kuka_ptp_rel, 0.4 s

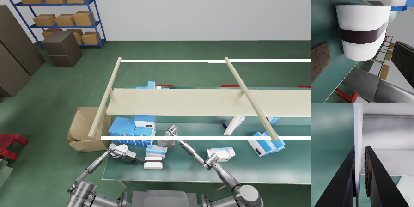R joints 153 -103 -110 -56 33 101 -128, 465 -38 108, 0 2 -100, 9 100 2, 6. L joints 73 83 -68 -76 -99 68 -2, 353 194 77, -17 -88 -45, 2 -46 89, 77. Camera -63 32 1364, 66 2 -75, 2 -100 -1

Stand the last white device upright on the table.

R: PTP_REL {A1 -0.03, A2 -0.04, A3 0.06, A4 0.00, A5 -0.10, A6 0.04, A7 -0.10}
R: GRIP(0.0)
L: PTP_REL {A1 -0.50, A2 1.40, A3 1.04, A4 0.36, A5 1.24, A6 -1.34, A7 -0.45}
L: GRIP(78.0)
